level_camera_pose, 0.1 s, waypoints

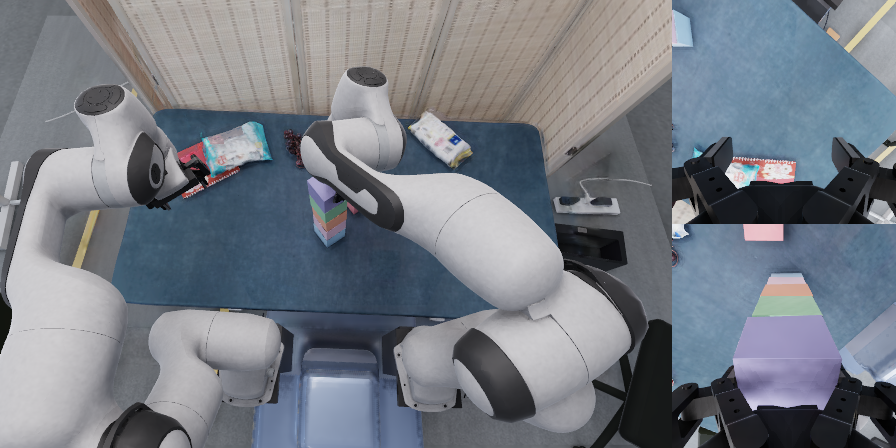R -16 803 402, -21 96 -15, 59 0 -81, 65. L -339 758 359, 0 100 1, -81 0 -59, 85. Camera 1123, 0 93 36, 100 0 0
R496701351479596485559500419065 L415689340500600501419500441085

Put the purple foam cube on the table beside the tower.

R496697352479596484559500420025 L415689340500600500419500442085
